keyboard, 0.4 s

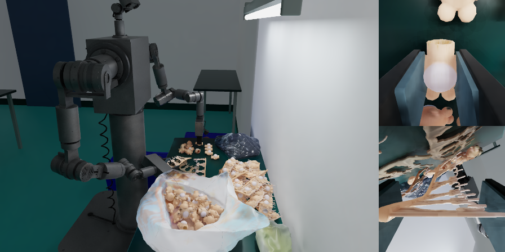R -85 661 1262, 49 25 83, -73 -41 55, 56. L 61 680 1587, 0 100 0, -10 0 -99, 19. Camera 715, 0 34 94, 100 0 0

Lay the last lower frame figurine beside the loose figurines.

R> a1 i1 x41 L> f4 x19
